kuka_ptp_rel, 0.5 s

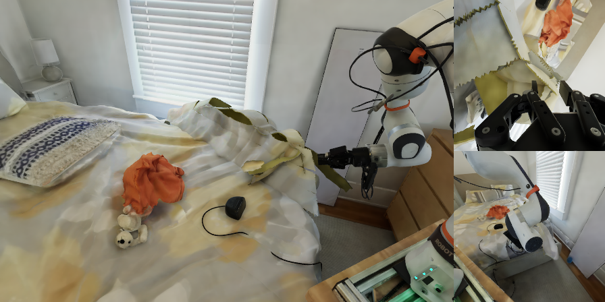R joints 18 44 -48 -141 110 80 -101, 477 -28 166, 59 75 -29, -17 47 87, 40. Camera -68 646 712, 75 -35 -56, -40 -91 4

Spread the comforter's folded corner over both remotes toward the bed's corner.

PTP_REL {A1 -4.90, A2 6.95, A3 2.41, A4 13.17, A5 -4.70, A6 -1.77, A7 6.97}
GRIP(5.0)
